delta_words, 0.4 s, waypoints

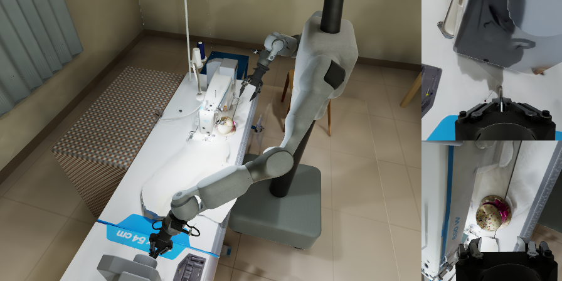R 183 879 1139, -43 85 -31, 89 45 -1, 66. L -231 1047 361, -48 77 -42, -87 -46 17, 5. Camera 1068, 0 73 69, 100 0 0

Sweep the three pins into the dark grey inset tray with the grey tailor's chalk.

R tipaway 0 open 1 L right 26 near 3 tipaway 0 close 5
